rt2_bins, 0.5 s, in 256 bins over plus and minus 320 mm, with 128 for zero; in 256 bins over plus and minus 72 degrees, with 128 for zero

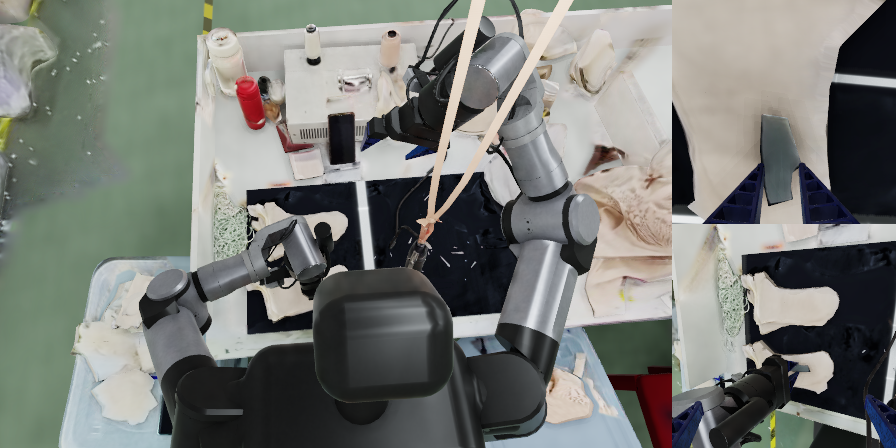R 462 -100 421, 17 47 -86, 3 -88 -48, 103. L 323 70 34, 1 0 -100, 99 11 1, 25. Camera -27 24 1214, 40 -2 -92, -8 -100 -2

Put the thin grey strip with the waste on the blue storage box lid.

0 128 128 128 128 128 128 0 128 128 132 128 128 128 255
